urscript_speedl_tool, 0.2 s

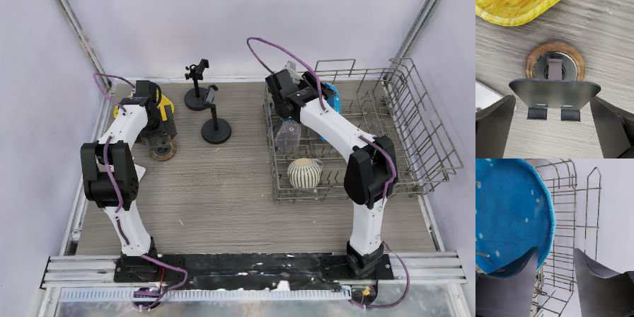R 262 728 630, 67 33 66, 42 -91 4, 40. L -289 882 589, -13 91 39, 97 3 26, 86. Camera 968, -1 87 50, 100 1 0

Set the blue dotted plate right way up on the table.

speedl(in_tool([0.005, -0.002, 0.023, 0.05, 0.03, 0.02]), a=5) # right
rq_move(139) # right
speedl(in_tool([-0.010, -0.006, -0.045, 0.03, -0.07, 0.00]), a=5) # left
rq_move(0) # left
